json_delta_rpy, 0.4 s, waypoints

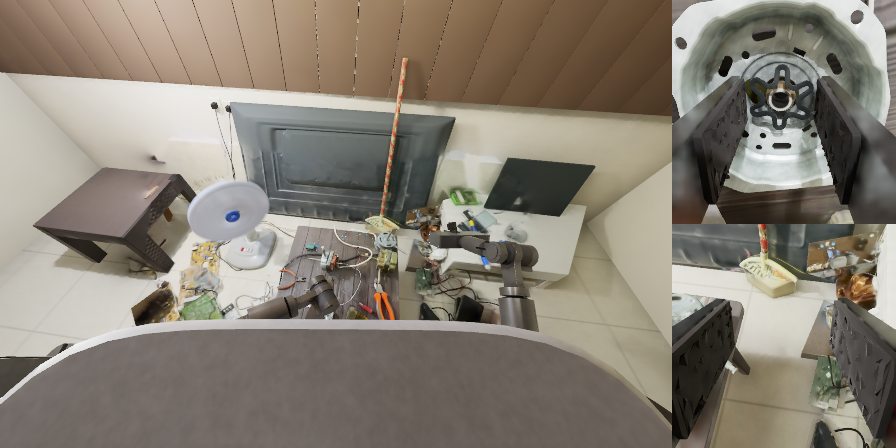R 599 -419 260, 71 2 -70, 2 -100 -1, 43. L 346 53 29, -1 1 -100, 93 -36 -1, 32. Base. Camera 60 -4 998, 62 0 -78, 0 -100 0

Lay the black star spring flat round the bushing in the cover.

{"right": {"position": {"x": -0.2, "y": 0.2, "z": -0.3}, "rotation": {"roll": -0.1, "pitch": -0.1, "yaw": -0.1}, "grip": 0.44}, "left": {"position": {"x": -0.1, "y": -1.0, "z": -8.1}, "rotation": {"roll": -0.4, "pitch": 0.0, "yaw": -0.6}, "grip": 0.30}}
